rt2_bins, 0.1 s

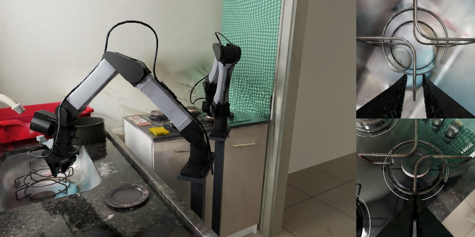R 103 -466 29, 8 -59 -80, -99 -15 1, 5. L 480 330 -37, 35 -7 -93, -17 -99 1, 33. Camera -186 922 348, 33 -91 -23, -94 -34 0

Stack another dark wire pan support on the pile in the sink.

0 128 126 131 126 127 127 255 130 129 131 128 127 128 164
